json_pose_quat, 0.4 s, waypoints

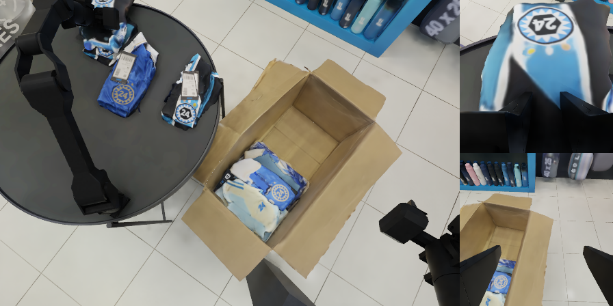R 347 -308 287, 76 0 -65, 2 -100 2, 86. L 452 731 56, 49 32 -81, 48 -88 -6, 25. Camera 147 0 753, 21 14 -97, 55 -84 0
{"right": {"position": [0.347, -0.308, 0.287], "rotation": [0.006, 0.909, 0.012, 0.417], "gripper": 0.086}, "left": {"position": [0.452, 0.731, 0.056], "rotation": [0.104, -0.924, -0.225, -0.290], "gripper": 0.025}}

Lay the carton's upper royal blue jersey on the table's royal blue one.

{"left": {"position": [0.454, 0.733, 0.107], "rotation": [0.125, -0.912, -0.219, -0.323], "gripper": 0.086}}
